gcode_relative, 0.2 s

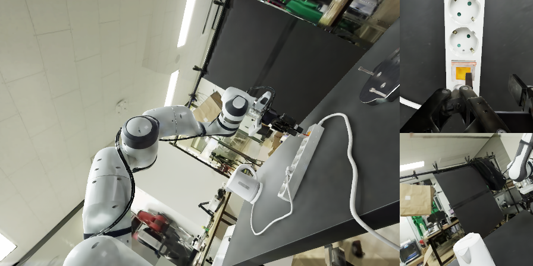R 706 -139 73, -3 1 -100, 60 80 -1, 50. Camera -77 -552 315, 75 65 13, 41 -29 -86

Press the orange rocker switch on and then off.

G91 G1 X0.0 Y-0.3 Z-6.8 A0.0 B0.0 C0.0 S50.4
